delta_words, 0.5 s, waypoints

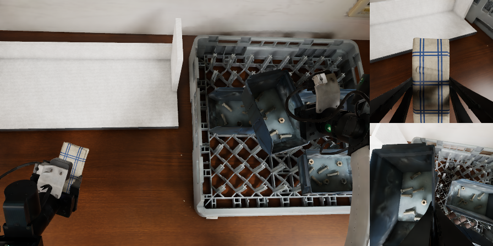R 332 712 282, -25 83 51, 95 10 30, 3. L -197 864 154, 22 65 73, 96 -1 -28, 62. Camera 953, 10 94 33, 99 -10 0

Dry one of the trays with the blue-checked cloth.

R left 150 up 20 near 20 tipaway 3 ccw 11 close 3 L right 40 up 46 away 8 tipaway 17 cw 31 tipright 11 close 16
